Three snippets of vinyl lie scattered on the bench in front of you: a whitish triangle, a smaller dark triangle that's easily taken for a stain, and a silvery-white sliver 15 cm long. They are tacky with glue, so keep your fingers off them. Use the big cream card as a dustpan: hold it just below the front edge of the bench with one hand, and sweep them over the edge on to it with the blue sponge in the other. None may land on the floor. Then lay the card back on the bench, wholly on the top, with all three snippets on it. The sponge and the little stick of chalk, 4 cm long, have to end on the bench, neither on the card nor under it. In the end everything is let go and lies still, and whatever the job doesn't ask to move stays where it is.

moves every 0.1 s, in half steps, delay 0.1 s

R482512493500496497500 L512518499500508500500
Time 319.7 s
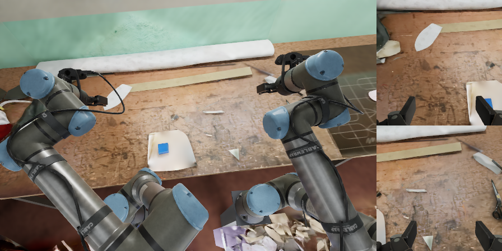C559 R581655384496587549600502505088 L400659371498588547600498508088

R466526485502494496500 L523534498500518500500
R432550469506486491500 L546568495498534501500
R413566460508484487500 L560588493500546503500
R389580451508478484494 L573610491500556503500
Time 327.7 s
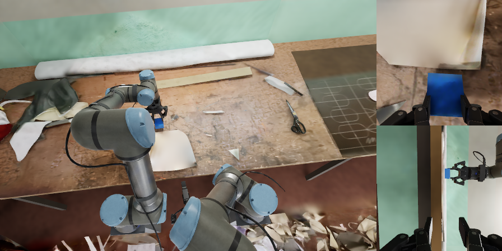C559 R488757318479500598500400499044 L450749406506596472402500479044

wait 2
L508514497
L516528495500502500490
L526530481
L529522469
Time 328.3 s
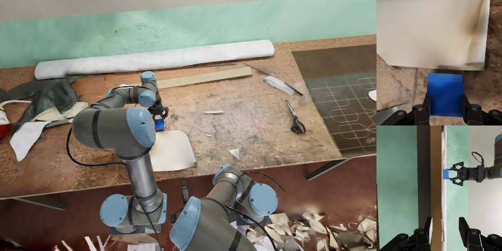C559 R488757318479500598500400499044 L451751405506596472402500479044

L533510451
L535502444
L537498440
L536500441
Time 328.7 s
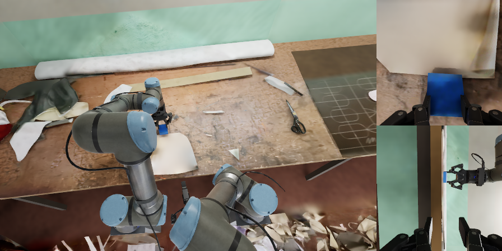C559 R488757318479500598500400499044 L457754396506596471402500480044

L536500441
L536500438
L534498445
L530498450
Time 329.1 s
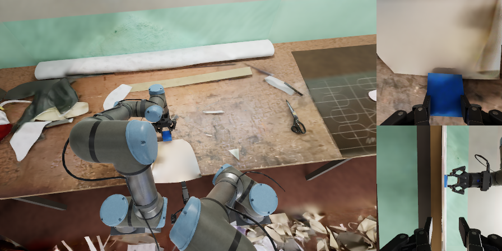C559 R488757318479500598500400499044 L463754385506596471402500480044

L519498471
L509500486
hold
hold
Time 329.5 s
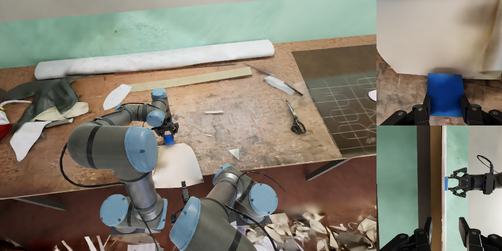C559 R488757318479500598500400499044 L466754380506596472402500480044

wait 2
R490502507500502500482
R480502513500502500482
R481502512500502500460
R494500505500500500471
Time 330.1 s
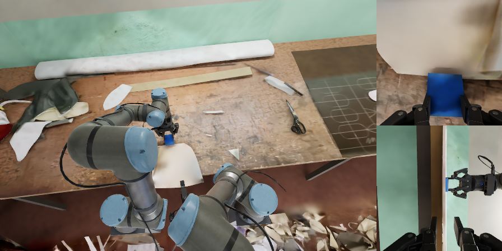C559 R486757320480500598500400500028 L466754380506596472402500480044

R500500500500500500474
R500500500500500500490
hold
hold
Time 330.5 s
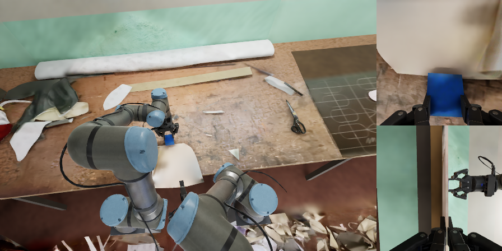C559 R486757320480500598500400500004 L466754380506596472402500480044

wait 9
L506480501
L513460500
R506486488 L529432499
R511470474 L539418496
R522466446 L570436493500518500490
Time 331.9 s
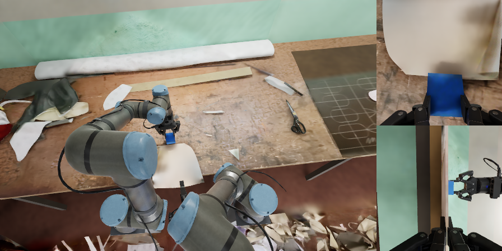C559 R486756319480499598500400499004 L470746380506596471402500480044

R530472430503500500497 L593464491500536500490
R542486399 L625496484500552500490
R550494380 L638504482498556501490
R557500365 L650512481498560501490
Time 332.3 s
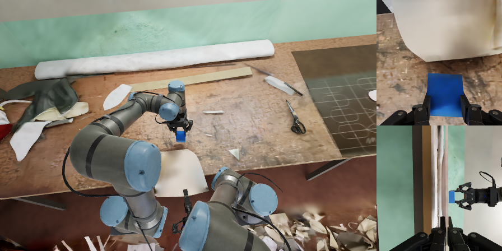C559 R492751304480498598500400498004 L488739378500596471400500502044

R558500367500498500497 L650510483498560501490
R557500368 L651512482500560500490
R558500370 L651510482500560500490
R547510393 L650512481500560500490
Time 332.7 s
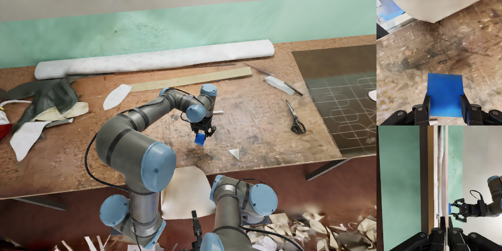C559 R503751280479498598500400498004 L516741374489596473408500540044

R538520417 L648512482500560500490
R524556455 L648514482500560500490
R516586475 L650512483498560501490
R510590507 L650512483500560503490
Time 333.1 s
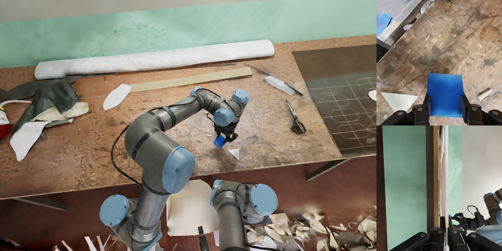C559 R509757266479498598500400498004 L544743371480596480430500571044

R510570520 L651512482501560502490
R511534549 L638518482500546500490
R513512565 L625522484500534500490
R513494575 L592524489498516501490
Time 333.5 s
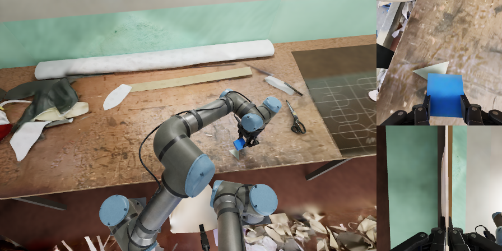C559 R511769271479498598500400498004 L571745368474596488458500591044

R511492569 L568522491498508501490
R507490560 L530514497
R504486552 L513508498
R501490529
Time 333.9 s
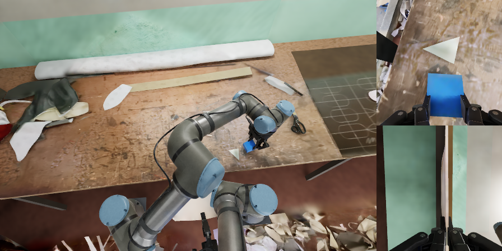C559 R513767284479498598500400498004 L582747366473596489463501593044

R501496512
hold
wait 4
L492516493
L486532485
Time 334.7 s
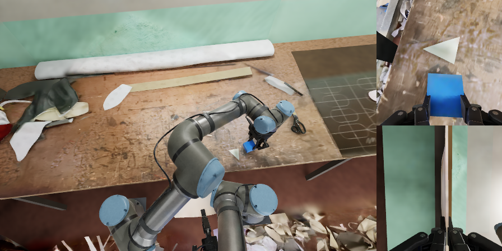C559 R513766286479498598500400498004 L582748366473595488463501593044

L472530479
L462512479
L440498480502494499490
L427494482502488499490
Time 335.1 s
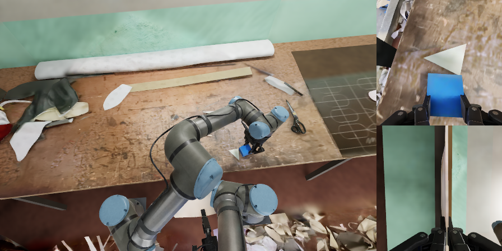C559 R513766286479498598500400498004 L576754362472595488462501593044

L408492476502480499490
L399494471502478499490
L391494464502472499490
L390494460502470499490
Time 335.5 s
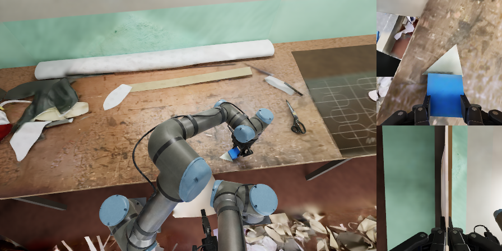C559 R513766286479498598500400498004 L559753357474595485451500587044

L390496452502464499490
L389496448502460499490
L390496440500452500490
L392496436500446500490
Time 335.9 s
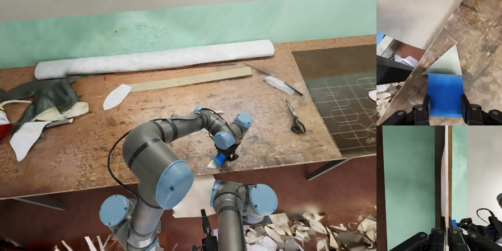C559 R513766286479498598500400498004 L538754348478595480432500573044

L402496428502440499490
L409496428502436499490
L425494426502432499490
L433492427500432500490
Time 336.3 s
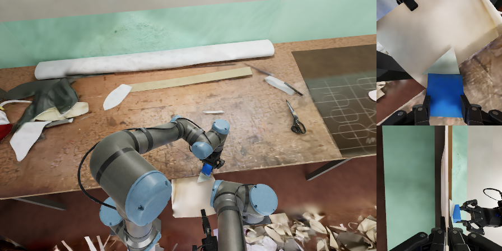C559 R513766286479498598500400498004 L520753334487595473409500542044

L464494455502456499490
L485496484502482499490
hold
hold
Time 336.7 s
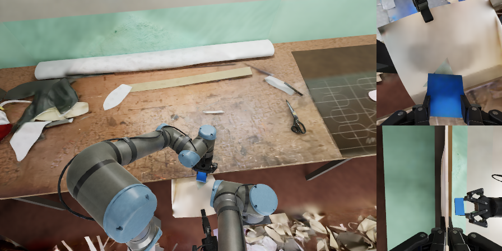C559 R513766286479498598500400498004 L513753327494596471402500519044

hold
L492484516
L485472531
R500496497 L468456564500496500490
R500494497 L457454587500490500490
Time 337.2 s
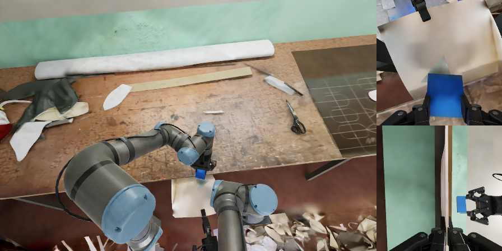C559 R513766286479498598500400498004 L511750330494596471402500518044

R500494497 L438466618500476500490
L432486633500466500490
L426498642500458500490
L428500641500458500490
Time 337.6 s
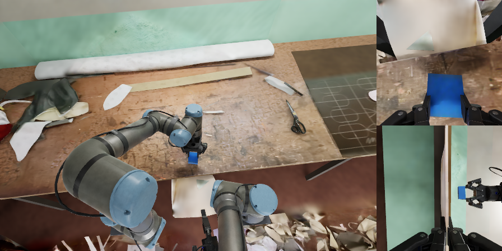C559 R513765286479498598500400498004 L500745352499596471400500502044

L428500641500458500490
L428500641500458500490
L428500641500456500490
L428500641500456500490
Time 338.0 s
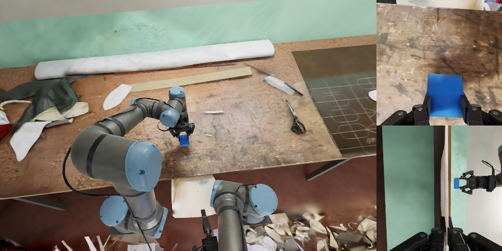C559 R513765286479498598500400498004 L487745378507596472403500475044

L426500642500458500490
L426500642500458500490
L427500639500458500490
L428502641499458498490
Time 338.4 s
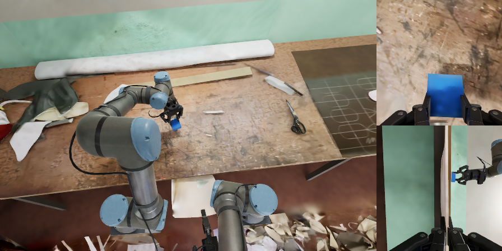C559 R513765286479498598500400498004 L473744404514596475413500450044

L432508630499466498490
L438514621500474500490
L453518587500488500490
L466518565
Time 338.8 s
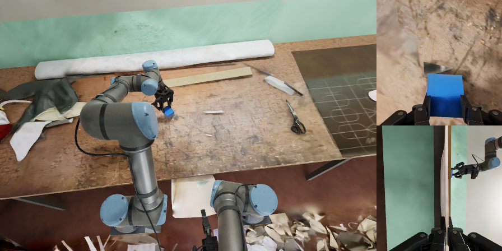C559 R513765286479498598500400498004 L461746427519596478425500434044

L483512530
L494506515
hold
hold
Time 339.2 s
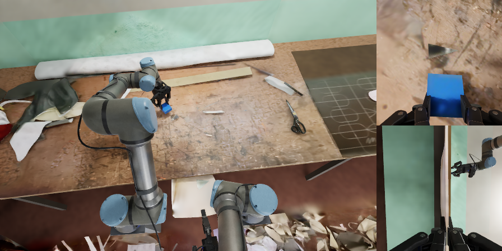C559 R513765286479498598500400498004 L458748433520596478426500433044

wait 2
L511514494
L522528489500504500490
L534532475
L537524465
L543510453500510500490
